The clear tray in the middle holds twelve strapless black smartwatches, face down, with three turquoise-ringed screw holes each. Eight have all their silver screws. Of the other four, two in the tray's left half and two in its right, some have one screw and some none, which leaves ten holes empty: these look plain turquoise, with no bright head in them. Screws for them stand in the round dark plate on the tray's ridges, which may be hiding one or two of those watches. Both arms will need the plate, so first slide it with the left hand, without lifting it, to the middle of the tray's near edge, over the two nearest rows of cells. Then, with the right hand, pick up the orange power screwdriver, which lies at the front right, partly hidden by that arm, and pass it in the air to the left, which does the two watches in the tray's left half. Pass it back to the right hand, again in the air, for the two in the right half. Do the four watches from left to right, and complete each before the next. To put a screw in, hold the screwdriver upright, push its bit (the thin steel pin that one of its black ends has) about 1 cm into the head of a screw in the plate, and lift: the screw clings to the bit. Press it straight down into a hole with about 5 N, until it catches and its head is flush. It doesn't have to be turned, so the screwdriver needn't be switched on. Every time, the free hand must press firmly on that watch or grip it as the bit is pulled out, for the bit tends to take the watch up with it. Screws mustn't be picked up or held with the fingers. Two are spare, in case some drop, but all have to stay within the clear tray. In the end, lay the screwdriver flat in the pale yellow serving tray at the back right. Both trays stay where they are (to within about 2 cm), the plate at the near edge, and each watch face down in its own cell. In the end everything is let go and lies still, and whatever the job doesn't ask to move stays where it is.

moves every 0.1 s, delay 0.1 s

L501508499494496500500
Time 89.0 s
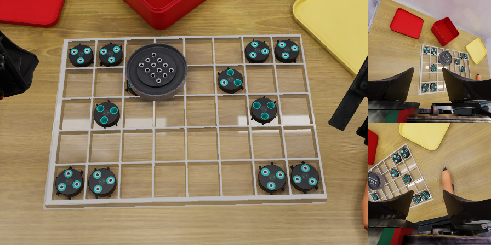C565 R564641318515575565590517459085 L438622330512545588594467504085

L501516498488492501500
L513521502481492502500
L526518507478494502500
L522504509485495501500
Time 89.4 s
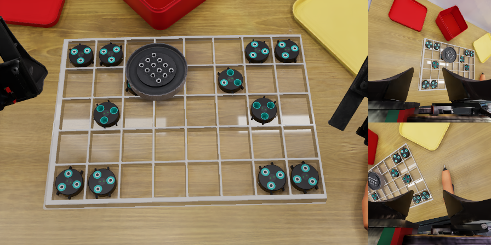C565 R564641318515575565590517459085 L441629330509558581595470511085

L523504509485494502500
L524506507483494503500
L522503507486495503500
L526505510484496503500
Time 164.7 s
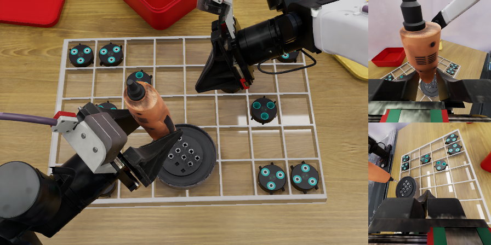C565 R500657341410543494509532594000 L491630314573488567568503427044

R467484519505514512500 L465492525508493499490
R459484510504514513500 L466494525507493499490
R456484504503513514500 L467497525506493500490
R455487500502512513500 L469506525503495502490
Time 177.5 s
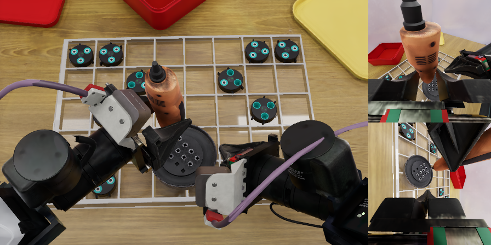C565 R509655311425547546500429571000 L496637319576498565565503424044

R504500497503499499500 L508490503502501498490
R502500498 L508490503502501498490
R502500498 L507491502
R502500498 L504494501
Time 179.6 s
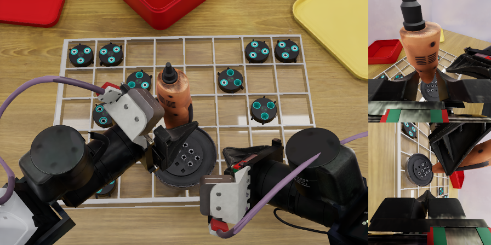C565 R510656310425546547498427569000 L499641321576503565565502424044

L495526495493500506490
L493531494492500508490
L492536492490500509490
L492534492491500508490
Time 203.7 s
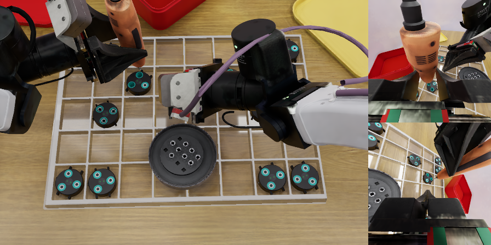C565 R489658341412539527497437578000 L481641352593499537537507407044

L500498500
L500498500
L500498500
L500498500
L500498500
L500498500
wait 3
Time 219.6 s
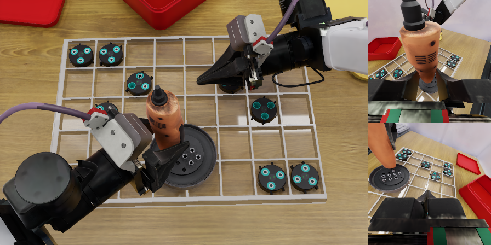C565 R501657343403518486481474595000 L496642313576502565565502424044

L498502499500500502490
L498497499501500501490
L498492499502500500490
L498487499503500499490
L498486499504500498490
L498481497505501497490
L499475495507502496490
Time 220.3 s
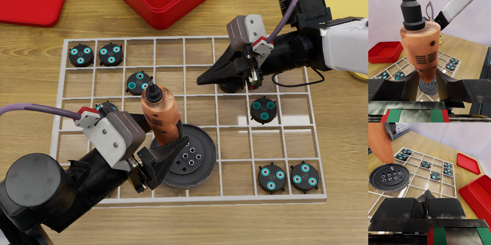C565 R501657343403518486481474595000 L495636313576497565565502424044

R499499502 L494472504508501495490
R499498504500501500500 L489474513509499495490
R497495511502503500500 L484486526507496499490
R496491518503506500500 L479495536505493501490
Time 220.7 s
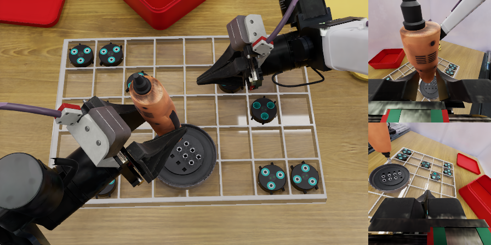C565 R501657343403518486481474595000 L493628316574486565566502425044

R495489523504508501500 L479503541503492503490
R497490519503507501500 L487506528502495503490
R498490516502510501500 L487508527501496503490
R499490514501512501500 L486507529501496503490
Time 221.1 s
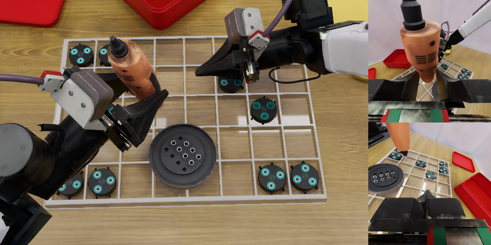C565 R501656347402519492487472595000 L488628326568486572573503431044

R500490513500515501500 L482506536501495503490
R499484514501515501500 L480513540499495504490
R497478515503514502500 L483518534498497505490
R497477514504511502500 L489519525497499505490
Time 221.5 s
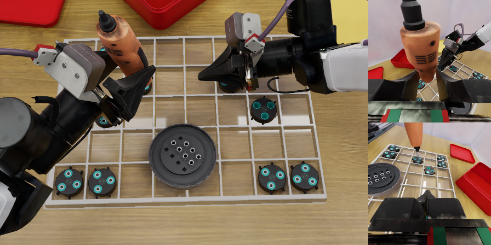C565 R502660348402521504499478598000 L481630339563487577578504437044

R496478511504508502500 L492520519497500504490
R495481508504505502500 L494518514497501504490
R494482506504503502500 L494518514497501503490
R494482505505502502500 L493518512496500503490
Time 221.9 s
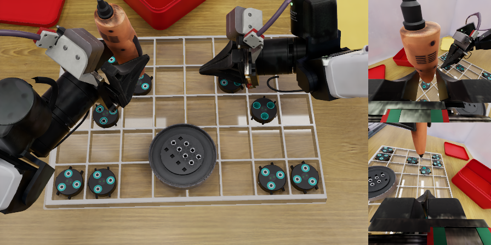C565 R502659350403520509505479598000 L480634344562491578578504438044

R495483504505501502500 L494515510497500503490
R496484503504501502500 L495513508497501503490
R498489502503501501500 L495512507497501502490
R499496501 L495513507497500502490
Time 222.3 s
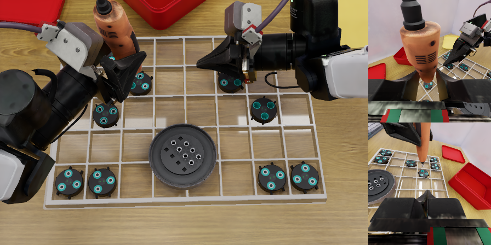C565 R501655351402519511506475597000 L478637347562493578579504438044

L495516507496500503490
R500504499 L495515507496500503490
R500504499 L495512505497500502490
R500503499 L496511503497500502490
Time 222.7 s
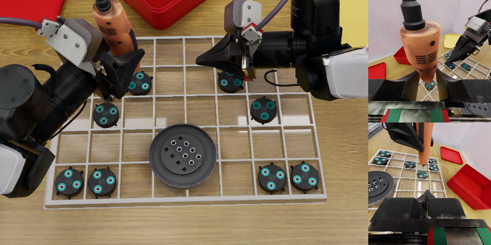C565 R501654352402518512507474596000 L477638350562494579579504439044

R500503499 L497512501497500502490
R500503499 L498512500497500502490
R500503499 L498512500497500502490
R500502500 L498511500497500502490
R500502500 L498510500498500502490
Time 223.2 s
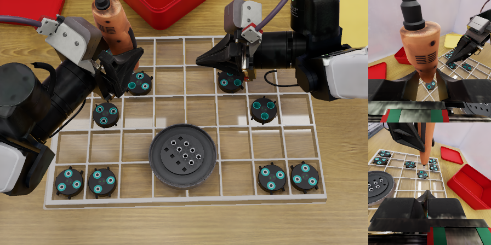C565 R501654352402518512507474596000 L477639350561494579579504439044

R500502500 L498507500
R501502500 L498505500
R500502500 L499504499
R500502500 L500502499
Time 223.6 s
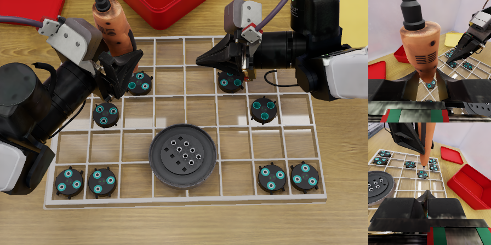C565 R501654352402518512507474596000 L477640350561496579579504439044

R500502500 L500502499
R501502500 L500502499
R500502500 L500502499
R500502500 L500502499
L500502499
L500502499
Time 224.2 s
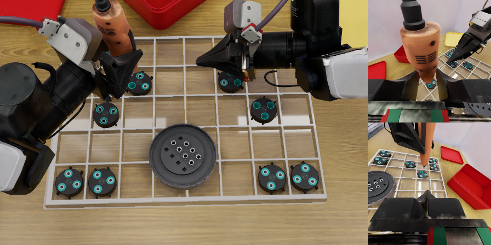C565 R501654351402519512507475596000 L476640350561496579579504439044

L500502499
L500502499
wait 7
R490500503501502500500 L500501498
R479501507501504501500 L499501497
R465504505501504501500 L499501497
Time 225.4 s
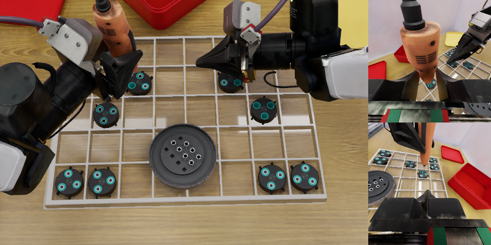C565 R500656351403519512507475597000 L476641350561496579579504439044

R457504505501503501500 L499500498
R462499506502503502500 L500498499
R463496507503502502500 L500497499
R463496507504502503500 L500497499
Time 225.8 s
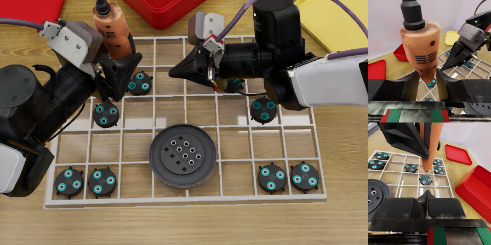C565 R488660349403521510506478597000 L476641350561497579579504439044

R471495507503502503500 L500497499
R475497505503501502500 L500497499500501499490
R481496504502502502500 L501496499500501498490
R486493508503502502500 L501499499499501498490
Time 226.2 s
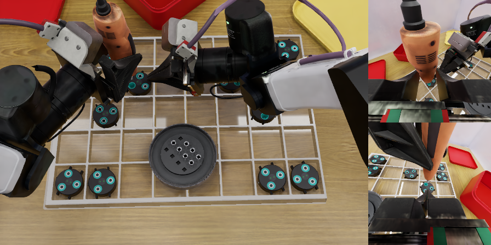C565 R479663349403521509504477597000 L476642349562497579579504438044

R490492507503502503500 L500502500498500497490
R493491507503502503500 L500507500496500498490
R496490507503502503500 L500513501495500498490
R497490507503502502500 L500517501494500499490
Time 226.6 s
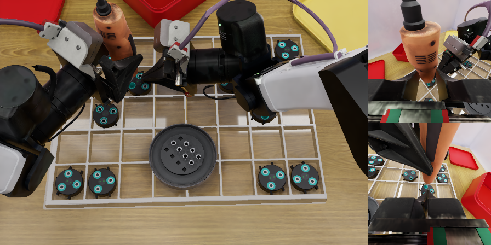C565 R477663349403521509505477597000 L476642349562498578578503438044

R497490507503502502500 L500520501493500500490
R497495506502502502500 L499521501493499500490
R498500505501501501500 L499520501494499500490
R499506502499501500500 L499524500492499501490
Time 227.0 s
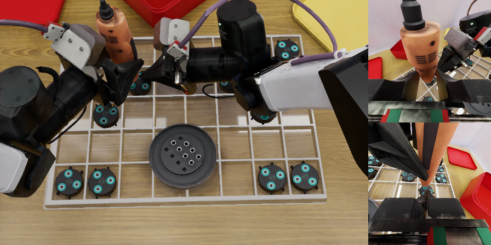C565 R476663350403520511506476597000 L477645349562501578578502438044

R500513500 L499526499491499501490
R502518498496501498500 L498529495490500501490
R503521497495501497500 L497536492487500502490
R505526493493501496500 L497542489485500503490
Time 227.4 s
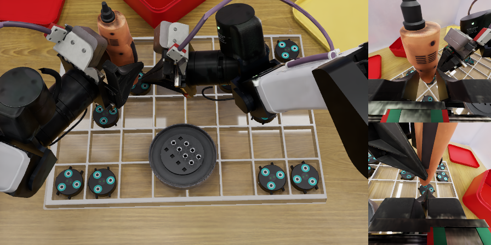C565 R476666350403521511506478597000 L476648349562503579579502438044

R508537489489501493500 L496547486482500504490
R510545485487501492500 L495550485482500504490
R513553482484501490500 L495552484481500505490
R513553481483501489500 L495551485481500504490
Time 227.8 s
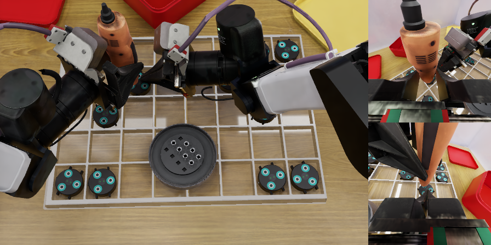C565 R476666350402519511506475597000 L476648349561502579579502439044

R514553481483502489500 L496549485482500504490
R514552481483502488500 L497538489485500503490
R514552481483502488500 L498528492488500502490
R515552481482502488500 L500516496492500500490
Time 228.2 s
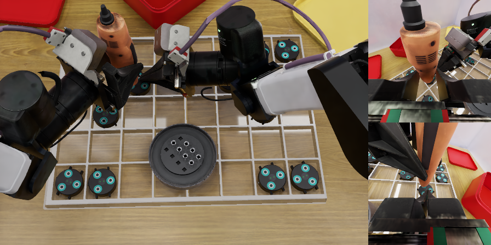C565 R476666350402518510506475597000 L476648349561502579579502439044

R514552481482502488500 L501503500496500499490
R514552481482502488500 L501497501498501499490
R514552481482502488500 L502492501499501498490
R514552481482502488500 L501487501500501497490
R514552481482502488500 L501482501502501497490
R514552481482502488500 L501477501504500496490
